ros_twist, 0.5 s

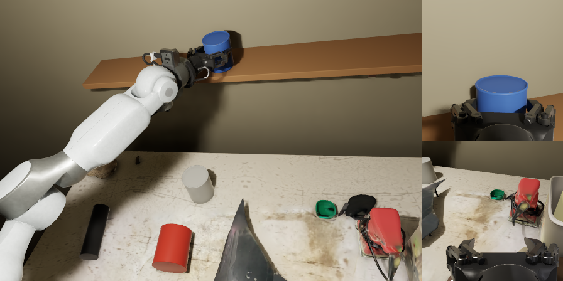R 295 -455 150, 75 30 -59, 36 -93 -2, 89. L 903 -9 481, 92 -34 -17, -35 -94 0, 84. Camera 157 -210 894, 64 27 -72, 18 -96 -20

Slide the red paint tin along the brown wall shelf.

right_twist: {linear: {x: 0.000, y: 0.000, z: 0.000}, angular: {x: 0.00, y: 0.00, z: 0.00}}
right_gripper: {position: 0.089}
left_twist: {linear: {x: 0.001, y: 0.000, z: 0.003}, angular: {x: -0.01, y: 0.00, z: 0.02}}
left_gripper: {position: 0.089}
